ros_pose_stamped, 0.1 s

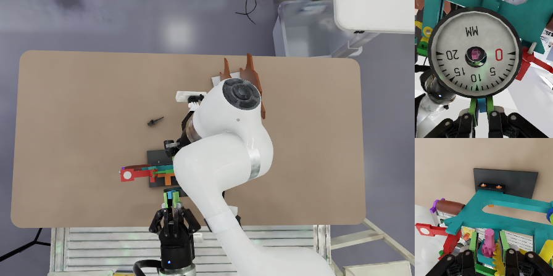R 495 29 230, -28 31 -91, 7 -94 -34, 29. L 391 52 278, 100 8 0, -8 91 -41, 10. Camera 476 10 1020, 8 -6 -99, 0 -100 6
right_pose: {position: {x: 0.4947, y: 0.0289, z: 0.2300}, orientation: {x: -0.974, y: -0.062, z: 0.135, w: 0.168}}
right_gripper: {position: 0.0291}
left_pose: {position: {x: 0.3907, y: 0.0523, z: 0.2776}, orientation: {x: -0.178, y: 0.683, z: -0.119, w: 0.698}}
left_gripper: {position: 0.0103}

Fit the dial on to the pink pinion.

right_pose: {position: {x: 0.4927, y: 0.0295, z: 0.2252}, orientation: {x: -0.974, y: -0.062, z: 0.134, w: 0.169}}
right_gripper: {position: 0.0294}
left_pose: {position: {x: 0.3961, y: 0.0516, z: 0.2770}, orientation: {x: -0.177, y: 0.684, z: -0.120, w: 0.697}}
left_gripper: {position: 0.0001}
